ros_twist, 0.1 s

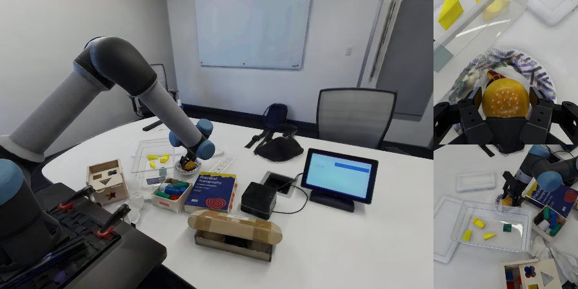R 679 10 48, 9 50 -86, 99 -17 0, 64. Camera -59 -619 656, 76 46 -47, 50 -86 -3

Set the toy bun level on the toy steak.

twist: {linear: {x: 0.000, y: 0.000, z: 0.000}, angular: {x: 0.00, y: 0.00, z: 0.00}}
gripper: {position: 0.024}
